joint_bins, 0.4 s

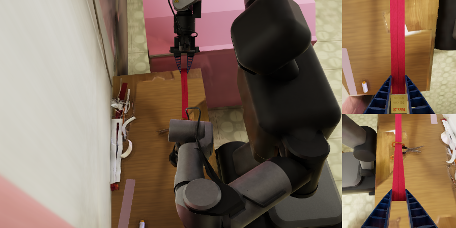R joints 29 -95 -1 -98 41 -62 -23, 214 -357 172, 3 64 -77, 100 -6 -1, 25. L joints -95 50 -92 -127 -98 -69 -95, 248 88 168, 0 0 -100, -100 7 0, 24. Camera 340 468 1214, -4 -51 -86, -100 8 0

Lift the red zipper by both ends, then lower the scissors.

79 160 173 152 156 124 127 57 147 113 112 144 100 140 126 52
